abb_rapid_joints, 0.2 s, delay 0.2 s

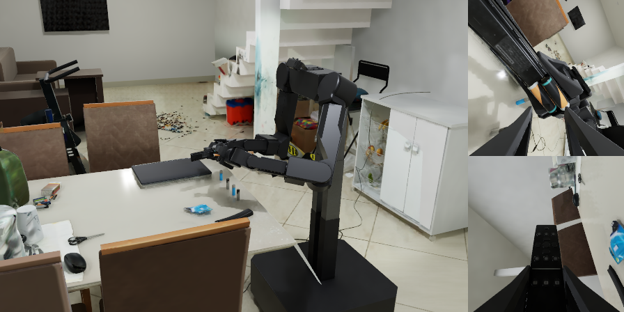R joints -8 2 19 -97 -108 -11 10, 481 -19 177, 84 53 9, -4 22 -98, 35. L joints 29 -26 -36 88 97 -13 -55, 435 25 186, 9 -97 -23, -54 -24 81, 36. Camera 994 1682 813, -33 -88 -34, -94 35 0
T_ROB_R: MoveAbsJ [-7.5,2.3,18.9,-97.4,-107.6,-11.1,10.4], vmax, fine, tool0;
T_ROB_R: g_MoveTo 35.0;
T_ROB_L: MoveAbsJ [28.7,-26.1,-36.1,88.3,97.1,-12.6,-55.4], vmax, fine, tool0;
T_ROB_L: g_MoveTo 35.5;

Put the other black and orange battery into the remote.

T_ROB_R: g_MoveTo 0.0;
T_ROB_L: MoveAbsJ [29.1,-25.9,-36.2,87.9,96.7,-12.9,-55.2], vmax, fine, tool0;
T_ROB_L: g_MoveTo 24.6;
